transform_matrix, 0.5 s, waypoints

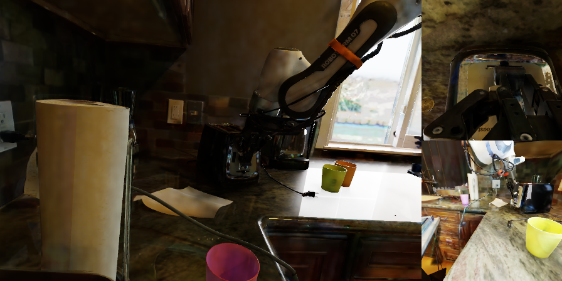R 617 25 108, 32 -7 -95, 26 97 1, 24. Camera 129 574 314, 76 -62 -21, -62 -78 8
matrix: -0.913 0.256 0.317 0.617 0.246 0.967 -0.071 0.025 -0.325 0.013 -0.946 0.108; gripper: 0.024

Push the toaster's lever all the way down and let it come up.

matrix: -0.921 0.242 0.307 0.598 0.228 0.970 -0.081 0.024 -0.317 -0.004 -0.948 0.198
